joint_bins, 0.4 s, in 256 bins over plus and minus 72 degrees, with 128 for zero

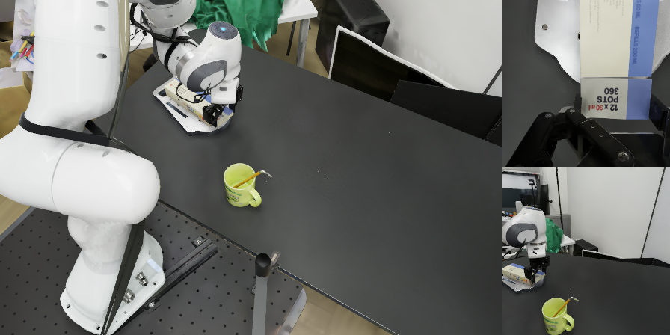R joints 18 41 -4 -125 35 168 84, 520 108 62, 3 11 -99, 98 -21 1, 71. Camera -144 -395 1010, 48 29 -83, 51 -86 0

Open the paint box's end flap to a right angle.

157 134 104 133 112 114 154 90
